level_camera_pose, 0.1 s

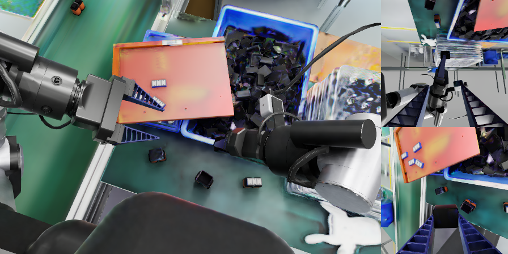R 78 569 145, -50 80 33, 82 56 -11, 41. L -66 470 167, 81 57 -12, 14 0 99, 57. Camera 835, 0 95 32, 100 0 0
R520642286450580533582556489041 L483618292581557488514500599057

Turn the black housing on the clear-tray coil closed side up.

R526654282462587530590543491029
